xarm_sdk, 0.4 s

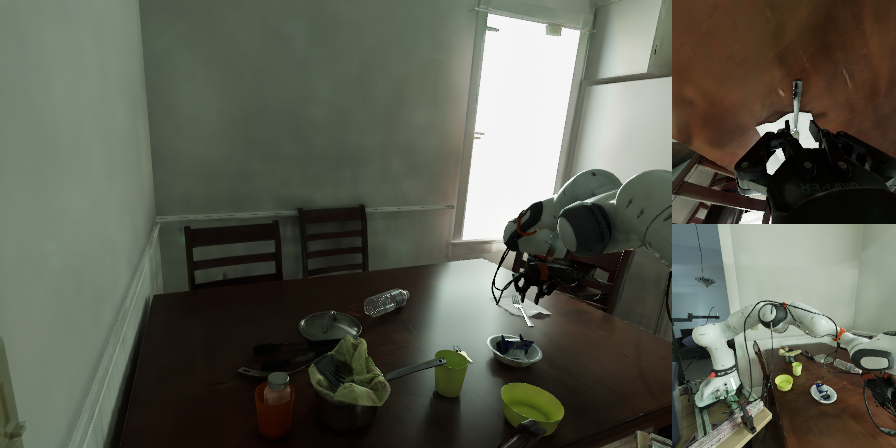R 381 -735 67, 10 -19 -98, 90 44 1, 37. Camera 195 587 575, 59 -77 -23, -79 -62 4
arm.set_servo_cartesian([381.3, -735.5, 67.4, 179.6, 12.4, 116.0])
arm.set_gripper_position(367)

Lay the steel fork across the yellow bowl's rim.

arm.set_servo_cartesian([379.3, -735.3, 65.9, 180.3, 12.0, 115.9])
arm.set_gripper_position(368)
